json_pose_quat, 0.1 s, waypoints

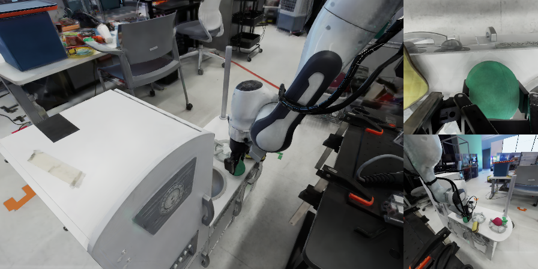R 595 59 30, -2 0 -100, -1 100 0, 54. Camera 381 525 638, 48 -58 -66, -77 -64 0
{"arm": {"position": [0.595, 0.059, 0.030], "rotation": [0.011, 0.003, -1.000, -0.001], "gripper": 0.054}}

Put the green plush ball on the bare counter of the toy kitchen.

{"arm": {"position": [0.597, 0.062, 0.031], "rotation": [0.001, -0.003, -1.000, 0.003], "gripper": 0.015}}
